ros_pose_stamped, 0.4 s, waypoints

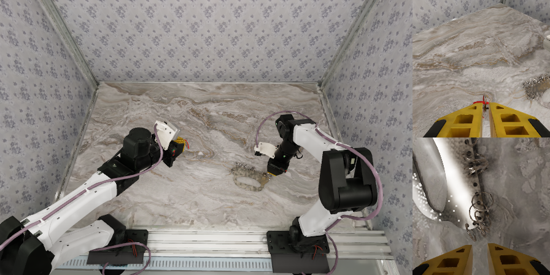R 248 -246 50, -12 17 -98, 89 -42 -18, 12. L 279 86 205, 64 -65 -42, -68 -73 8, 3. Camera -118 -2 871, 53 1 -85, 1 -100 0
right_pose: {position: {x: 0.2480, y: -0.2459, z: 0.0503}, orientation: {x: -0.844, y: -0.527, z: 0.006, w: 0.105}}
right_gripper: {position: 0.0116}
left_pose: {position: {x: 0.2788, y: 0.0864, z: 0.2052}, orientation: {x: 0.790, y: -0.292, z: 0.488, w: 0.228}}
left_gripper: {position: 0.0031}

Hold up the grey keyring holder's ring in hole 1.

right_pose: {position: {x: 0.2432, y: -0.2466, z: 0.0460}, orientation: {x: -0.740, y: -0.654, z: 0.014, w: 0.156}}
right_gripper: {position: 0.0119}
left_gripper: {position: 0.0000}
